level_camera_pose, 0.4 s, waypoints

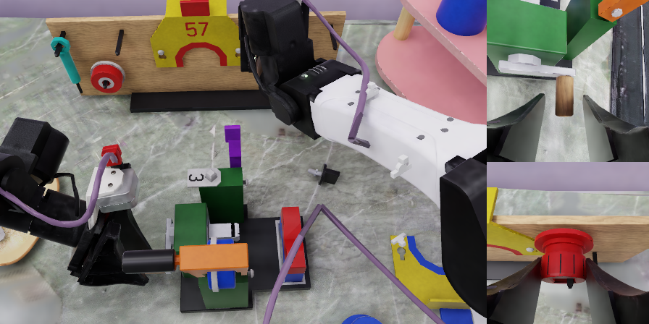R 37 533 536, -3 35 94, 100 -1 3, 46. L -140 598 201, 87 48 -13, 4 -33 -94, 44. Camera 706, -1 86 51, 100 1 0
R509633384497535594600499503046 L465650300587548487504467406044

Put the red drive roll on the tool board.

R510633384498534594600499503034
